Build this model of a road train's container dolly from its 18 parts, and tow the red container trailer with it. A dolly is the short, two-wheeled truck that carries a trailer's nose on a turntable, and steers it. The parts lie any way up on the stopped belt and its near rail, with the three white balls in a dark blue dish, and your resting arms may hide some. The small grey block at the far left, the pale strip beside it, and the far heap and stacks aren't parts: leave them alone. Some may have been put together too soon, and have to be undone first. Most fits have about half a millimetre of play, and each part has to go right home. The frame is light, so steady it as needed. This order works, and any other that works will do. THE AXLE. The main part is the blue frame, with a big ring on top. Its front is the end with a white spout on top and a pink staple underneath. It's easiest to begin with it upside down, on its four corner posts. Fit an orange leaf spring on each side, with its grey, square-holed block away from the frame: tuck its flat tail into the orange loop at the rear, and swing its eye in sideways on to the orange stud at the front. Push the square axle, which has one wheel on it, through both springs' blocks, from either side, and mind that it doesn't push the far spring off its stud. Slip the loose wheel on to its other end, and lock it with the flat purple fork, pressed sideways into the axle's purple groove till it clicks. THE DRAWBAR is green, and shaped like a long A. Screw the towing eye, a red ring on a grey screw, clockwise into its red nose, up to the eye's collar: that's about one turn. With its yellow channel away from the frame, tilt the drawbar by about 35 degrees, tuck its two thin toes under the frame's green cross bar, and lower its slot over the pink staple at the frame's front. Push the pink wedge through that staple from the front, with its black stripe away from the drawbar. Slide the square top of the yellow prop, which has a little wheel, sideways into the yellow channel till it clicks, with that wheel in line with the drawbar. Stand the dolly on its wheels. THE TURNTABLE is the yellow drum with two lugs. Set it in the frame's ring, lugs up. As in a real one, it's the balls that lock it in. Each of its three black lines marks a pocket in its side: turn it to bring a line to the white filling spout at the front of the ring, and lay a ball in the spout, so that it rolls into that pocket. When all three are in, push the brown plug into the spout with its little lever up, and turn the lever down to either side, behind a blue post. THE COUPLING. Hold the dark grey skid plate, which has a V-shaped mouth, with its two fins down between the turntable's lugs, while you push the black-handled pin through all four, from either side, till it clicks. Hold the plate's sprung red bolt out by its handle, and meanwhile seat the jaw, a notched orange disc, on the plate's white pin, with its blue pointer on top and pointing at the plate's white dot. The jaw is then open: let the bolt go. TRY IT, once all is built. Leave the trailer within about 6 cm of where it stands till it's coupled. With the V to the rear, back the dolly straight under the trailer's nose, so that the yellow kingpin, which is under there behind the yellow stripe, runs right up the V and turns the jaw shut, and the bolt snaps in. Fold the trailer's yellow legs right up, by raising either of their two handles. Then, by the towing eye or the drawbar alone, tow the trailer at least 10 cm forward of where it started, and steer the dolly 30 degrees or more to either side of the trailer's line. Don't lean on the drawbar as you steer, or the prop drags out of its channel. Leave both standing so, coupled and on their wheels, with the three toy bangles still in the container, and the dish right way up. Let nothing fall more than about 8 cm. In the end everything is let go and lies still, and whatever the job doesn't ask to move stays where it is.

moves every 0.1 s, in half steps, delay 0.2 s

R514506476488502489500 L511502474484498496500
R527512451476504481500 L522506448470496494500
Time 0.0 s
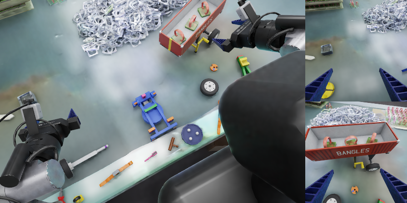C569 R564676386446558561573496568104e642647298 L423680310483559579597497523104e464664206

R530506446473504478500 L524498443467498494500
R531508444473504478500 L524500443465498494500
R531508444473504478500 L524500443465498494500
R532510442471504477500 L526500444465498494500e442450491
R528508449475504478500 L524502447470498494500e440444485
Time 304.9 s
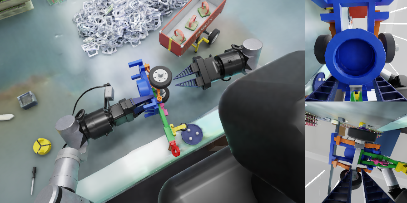C569 R521688339405510471531531410021e617658311 L502688325588499548499400499064e449652240

R519504503537500498500
R519502503539500498500 L496506498499498515490
R519504503538498497500 L493514496498496530490
R519502503538496497500 L495514493498498535490
R519502503538498497500 L499512493496500534490
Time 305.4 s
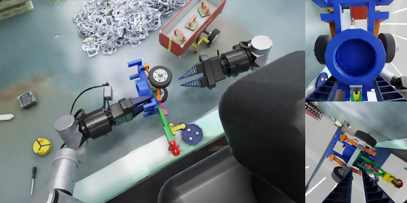C569 R525689340405521476532560427021e624656308 L500689325586509550510401500064e445649237

R519502503538498495500 L498512495495500536490
R520504501538496495500 L498510495497500537490
R519502503537494494500 L498508495495500536490
R519504503538494492500 L497510496493500537490
R519502503538492492500 L496508498494502538490
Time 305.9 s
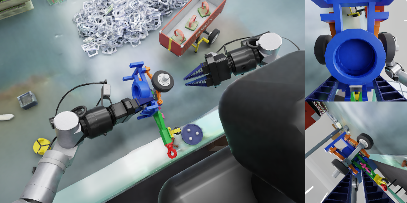C569 R530690340407533482537580453021e631653305 L499693323577538550541409507064e436636233

R518502500536492491500 L497508496495504536490
R517502502536492491500 L496508498494502535490
R518502500538490492500 L494508499493502537490
R520502501536490491500 L493506501493504537490
R520502501536490491500 L493506501493504537490
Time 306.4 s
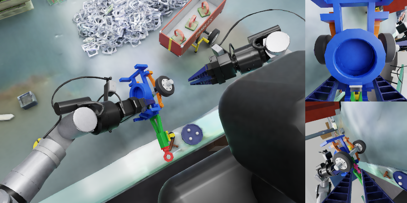C569 R534691341411545488546588486021e636649304 L497696322561565545567427514064e431620239

R519502503536488491500 L492504503493504537490e510452547
R517502502534486490500 L494504504494506535490e515468546
R517502502533486488500 L496504504492506534490
R518502500533486488500 L493504505492506534490
R518502500535486489500e515488492 L493506505492506534490
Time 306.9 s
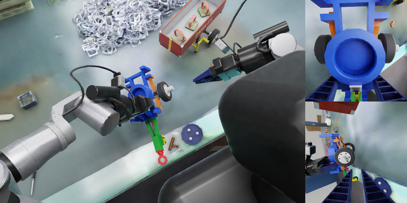C569 R539692342417556495554582519021e641645303 L495699320537586535587454519064e433607251

R518502500532484489500e513488491 L491508504489506535490
R518500500532484489500 L491508504490508533490
R520502501533484488500 L487508509490508533490e540498554
R518502500531482487500 L483516507490506533490
R518502500530480486500 L487522509489506530490
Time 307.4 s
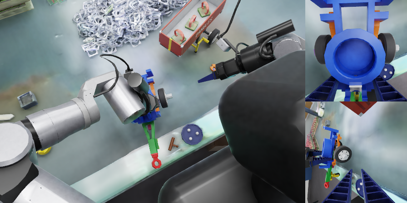C569 R544693343424565502557565550021e645641302 L493702318511597522597485517064e442604265

R518502500530480486500 L488536510495504520490
R515504497524482488500 L494542512501502507490
R509504496515488492500 L494534508
R513504497519486489500 L495516506
R519504498525480486500 L495504509
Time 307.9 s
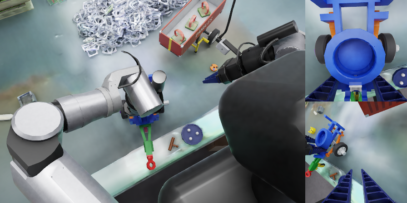C569 R548694344431572507554545572021e647636303 L492710318498599516599499514064e449607273

R520504497528476485500 L495500509
R520506497526476484500 L495500509
R510504494513488491500 L495500509
R509502496511488492500 L495500509
R513504497516484490500 L496500507
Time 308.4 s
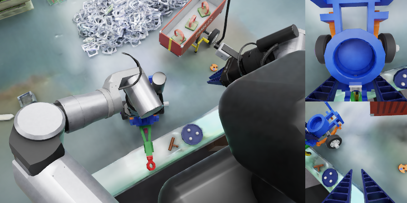C569 R552694344438577512544522587021e649632304 L492711319498599517599499514064e449608273

R512504499516484490500 L498500504
R511504496514486489500
R513502497517484488500
R511502496517482488500
R507504495508490493500
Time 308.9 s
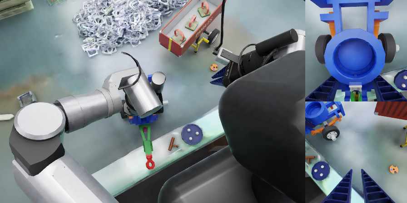C569 R555695345443581516533504594021e650630305 L491711319498598517599500514064e449608273

R503502495
hold
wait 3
L500506500
L500510500
L500514500
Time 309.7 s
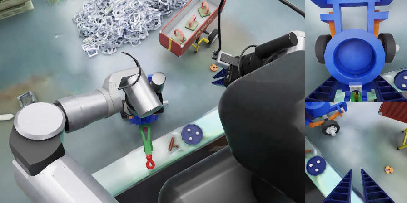C569 R556695345445582517529500596021e650628305 L491711319498598518599500514064e449608273

L498514499
L498514499
L498514499
L499510497
L499506497
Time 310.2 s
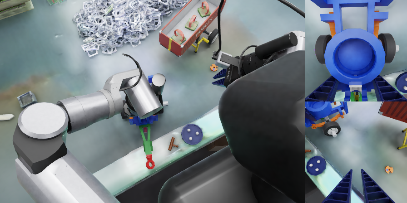C569 R556695345445582516529500596021e650628305 L491714320498598518599500514064e450610274

L500506496
L498506495
L499506493
L499506493
L500500500
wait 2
